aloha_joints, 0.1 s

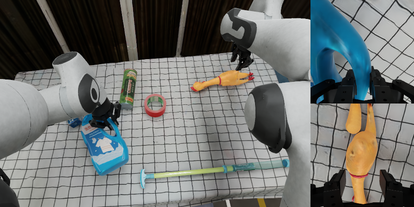R joints 3 38 -18 -85 13 121 17, 697 -387 159, 0 0 -100, -99 -17 0, 45. L joints 17 7 -23 -136 -15 132 -73, 454 158 132, -18 -22 -96, 56 -82 8, 14. Camera 120 20 851, 50 -4 -87, -8 -100 0
[0.289, 0.119, -0.397, -2.380, -0.267, 2.312, -1.281, 0.16, 0.050, 0.667, -0.309, -1.490, 0.220, 2.118, 0.301, 0.53]

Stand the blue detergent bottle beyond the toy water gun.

[0.320, 0.066, -0.411, -2.417, -0.418, 2.315, -1.027, 0.00, 0.050, 0.667, -0.309, -1.490, 0.220, 2.118, 0.301, 0.52]
